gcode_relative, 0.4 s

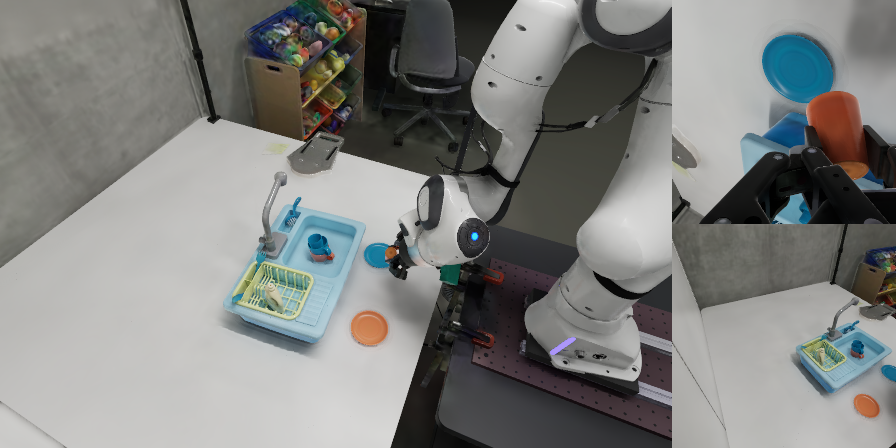R 401 -69 133, 47 -36 -81, -10 88 -46, 36. Camera 295 543 907, 27 -62 -74, -92 -40 0

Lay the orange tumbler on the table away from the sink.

G91 G1 X-20.9 Y105.0 Z6.7 A-18.4 B13.7 C19.3 S0.4
